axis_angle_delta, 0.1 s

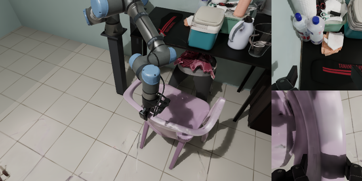R 569 -823 -14, 0 0 -100, -22 -98 0, 56. L 370 264 447, 50 4 -86, 1 -100 -4, 87. Camera 755 -1327 787, -30 59 -75, 90 43 -3

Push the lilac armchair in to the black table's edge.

right position: 0.1 0.0 0.0; gripper: 5.2
